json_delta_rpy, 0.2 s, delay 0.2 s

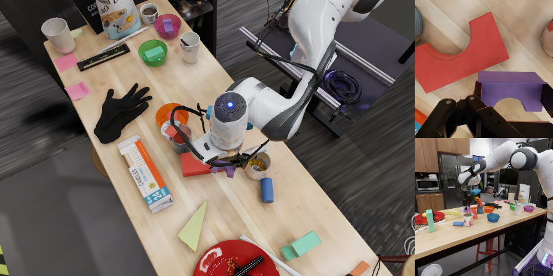R 661 143 104, -1 0 -100, -51 86 0, 68. Camera 934 366 976, -31 -33 -89, -74 68 0

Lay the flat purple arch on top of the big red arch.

{"arm": {"position": {"x": 0.4, "y": -5.7, "z": -8.4}, "rotation": {"roll": -0.1, "pitch": 0.0, "yaw": 1.5}, "grip": 0.31}}
